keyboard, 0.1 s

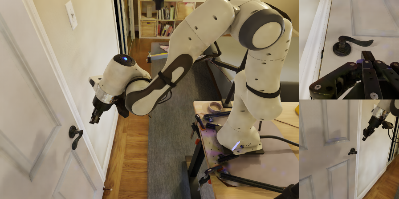R -248 597 491, -51 86 -2, 1 -1 -100, 2. Camera 859, 0 69 72, 100 0 0

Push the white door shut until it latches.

> a9 f6 w3 j1
